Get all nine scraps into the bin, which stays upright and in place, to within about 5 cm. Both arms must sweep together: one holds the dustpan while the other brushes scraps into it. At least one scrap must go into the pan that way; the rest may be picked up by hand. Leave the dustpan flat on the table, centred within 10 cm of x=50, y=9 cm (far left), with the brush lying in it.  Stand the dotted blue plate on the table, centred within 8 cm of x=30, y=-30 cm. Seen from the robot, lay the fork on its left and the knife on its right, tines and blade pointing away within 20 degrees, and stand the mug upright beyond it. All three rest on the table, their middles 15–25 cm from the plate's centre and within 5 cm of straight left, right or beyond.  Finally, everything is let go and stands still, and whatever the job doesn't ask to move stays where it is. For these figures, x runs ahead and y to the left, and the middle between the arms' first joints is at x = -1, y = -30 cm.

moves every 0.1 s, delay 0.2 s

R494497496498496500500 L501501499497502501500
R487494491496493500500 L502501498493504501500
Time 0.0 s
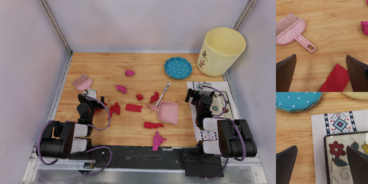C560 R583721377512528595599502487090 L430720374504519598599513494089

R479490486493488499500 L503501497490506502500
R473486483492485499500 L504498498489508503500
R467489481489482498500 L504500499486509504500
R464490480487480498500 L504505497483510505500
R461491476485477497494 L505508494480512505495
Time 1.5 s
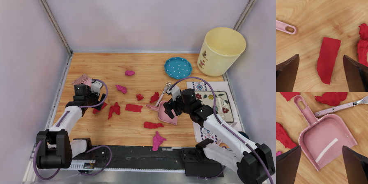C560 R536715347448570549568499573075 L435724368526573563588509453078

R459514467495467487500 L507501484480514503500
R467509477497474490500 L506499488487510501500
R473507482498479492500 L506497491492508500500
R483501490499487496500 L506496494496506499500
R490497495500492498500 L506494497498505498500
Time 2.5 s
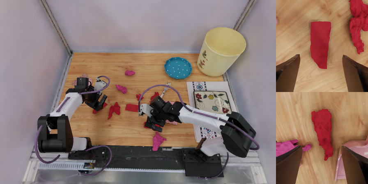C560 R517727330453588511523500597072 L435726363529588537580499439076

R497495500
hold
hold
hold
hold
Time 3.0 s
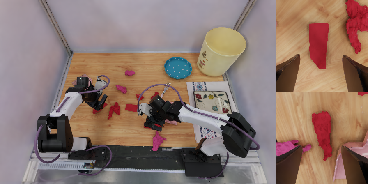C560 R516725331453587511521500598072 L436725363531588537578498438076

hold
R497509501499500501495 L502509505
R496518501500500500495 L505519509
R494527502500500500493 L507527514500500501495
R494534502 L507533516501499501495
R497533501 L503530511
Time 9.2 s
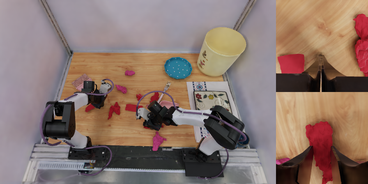C560 R514740331451587510521500598032 L440740368534586539578497438000

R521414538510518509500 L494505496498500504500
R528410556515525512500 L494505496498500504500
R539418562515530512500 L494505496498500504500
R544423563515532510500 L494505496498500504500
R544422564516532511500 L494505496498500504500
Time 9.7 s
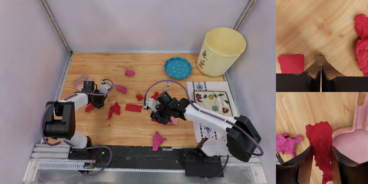C560 R526721337455587519537499593032 L440740368534586539578497438000

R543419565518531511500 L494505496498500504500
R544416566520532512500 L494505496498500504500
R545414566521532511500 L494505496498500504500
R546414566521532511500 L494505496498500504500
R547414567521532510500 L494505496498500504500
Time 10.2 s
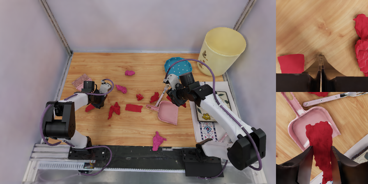C560 R546701358464581546572493569032 L440740368534586539578497438000

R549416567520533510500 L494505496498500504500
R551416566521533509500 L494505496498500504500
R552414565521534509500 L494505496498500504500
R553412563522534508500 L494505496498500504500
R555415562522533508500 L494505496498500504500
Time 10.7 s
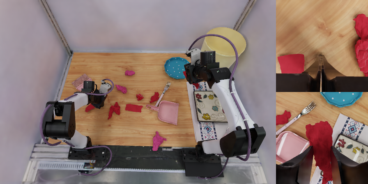C560 R564682378481573566593492537032 L440740368534586539578497438000

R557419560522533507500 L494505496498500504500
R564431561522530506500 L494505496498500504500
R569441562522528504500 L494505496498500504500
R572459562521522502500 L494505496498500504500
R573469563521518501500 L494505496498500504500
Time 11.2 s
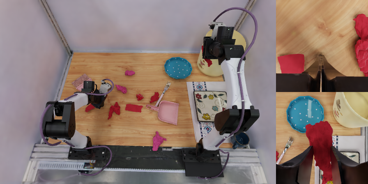C560 R587662404507562578600496494032 L440740368534586539578497438000

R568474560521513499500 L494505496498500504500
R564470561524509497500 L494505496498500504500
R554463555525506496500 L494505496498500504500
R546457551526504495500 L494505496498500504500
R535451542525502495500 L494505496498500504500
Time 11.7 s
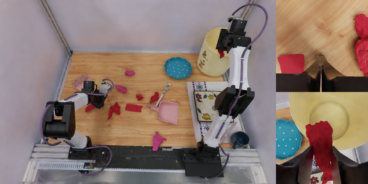C560 R614671423523561576596498472032 L440740368534586539578497438000

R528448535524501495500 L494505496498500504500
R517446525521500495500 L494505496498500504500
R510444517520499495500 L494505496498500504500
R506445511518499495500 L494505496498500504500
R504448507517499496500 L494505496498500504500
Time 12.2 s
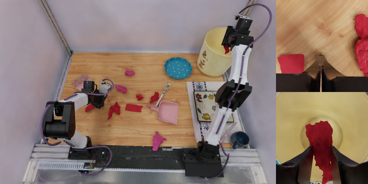C560 R626674433527556579595499468032 L440740368534586539578497438000

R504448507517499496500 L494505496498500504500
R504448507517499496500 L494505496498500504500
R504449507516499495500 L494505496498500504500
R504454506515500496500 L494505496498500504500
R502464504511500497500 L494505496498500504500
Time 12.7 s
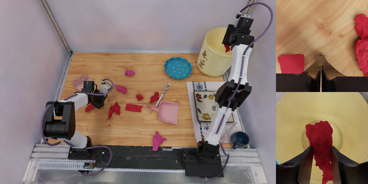C560 R626671435527552581595500468032 L440740368534586539578497438000

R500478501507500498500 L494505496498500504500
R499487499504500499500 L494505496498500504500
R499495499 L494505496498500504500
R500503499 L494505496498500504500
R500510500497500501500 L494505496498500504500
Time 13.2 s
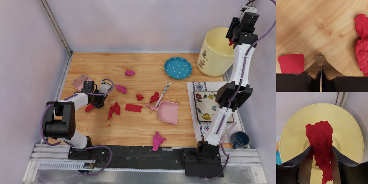C560 R627659437529540587595500469032 L440740368534586539578497438000

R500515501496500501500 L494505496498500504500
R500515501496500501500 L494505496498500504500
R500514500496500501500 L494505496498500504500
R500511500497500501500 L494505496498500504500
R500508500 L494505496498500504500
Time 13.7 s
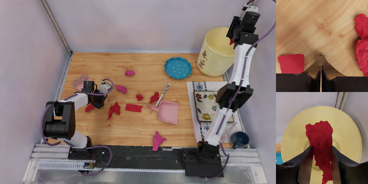C560 R627657436529538588595500469032 L440740368534586539578497438000

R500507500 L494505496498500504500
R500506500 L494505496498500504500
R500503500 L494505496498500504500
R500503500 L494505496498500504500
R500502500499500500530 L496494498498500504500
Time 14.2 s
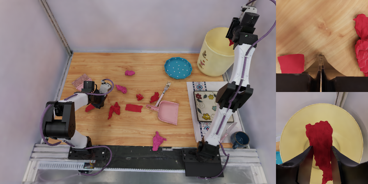C560 R627659436529540587595500469032 L440740368534586539578497438000

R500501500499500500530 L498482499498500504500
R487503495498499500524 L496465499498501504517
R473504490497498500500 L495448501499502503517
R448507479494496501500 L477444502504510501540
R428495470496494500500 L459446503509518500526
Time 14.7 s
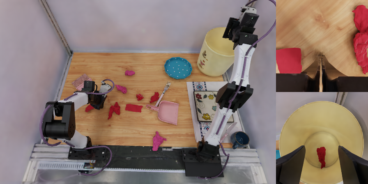C560 R627663435528544585595500469061 L439739364531589532579495439009

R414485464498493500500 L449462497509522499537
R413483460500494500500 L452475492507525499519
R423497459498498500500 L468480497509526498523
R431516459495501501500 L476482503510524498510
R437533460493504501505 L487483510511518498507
